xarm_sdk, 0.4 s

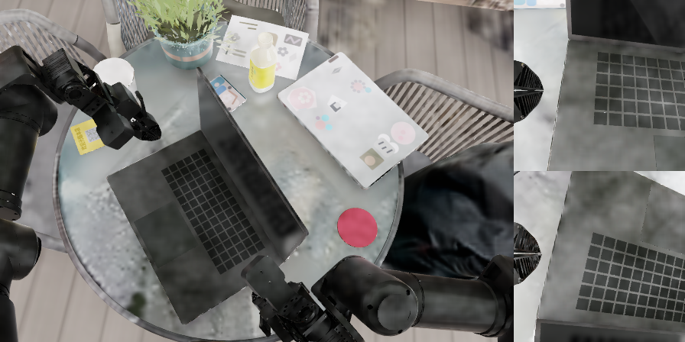R 214 -45 44, 31 33 -89, 70 -72 -2, 0. L 555 182 48, 1 -44 -90, -53 75 -38, 0. Camera 148 0 855, 36 -5 -93, -2 -100 4
right.set_servo_cartesian([214.0, -45.1, 44.4, -178.6, -26.6, 43.4])
right.set_gripper_position(0)
left.set_servo_cartesian([555.4, 181.7, 47.9, -157.0, -13.3, -150.3])
left.set_gripper_position(0)

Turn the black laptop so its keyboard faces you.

right.set_servo_cartesian([221.2, -40.5, 19.8, -178.8, -25.9, 43.7])
left.set_servo_cartesian([544.3, 175.4, 21.3, -157.2, -13.6, -150.3])
